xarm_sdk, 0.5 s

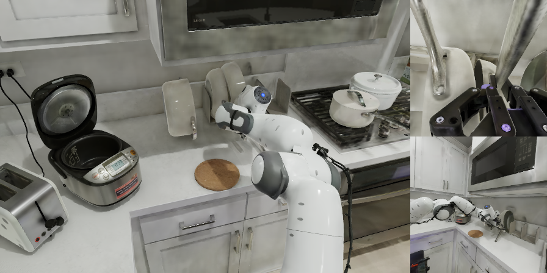R 905 -188 118, 74 5 -67, -9 100 -2, 11. Camera -153 253 810, 78 -24 -58, -30 -95 0
arm.set_servo_cartesian([904.6, -188.4, 117.6, -178.3, 47.7, -173.8])
arm.set_gripper_position(104)

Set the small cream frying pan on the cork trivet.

arm.set_servo_cartesian([881.5, -187.0, 172.1, -178.1, 49.3, -173.8])
arm.set_gripper_position(3)
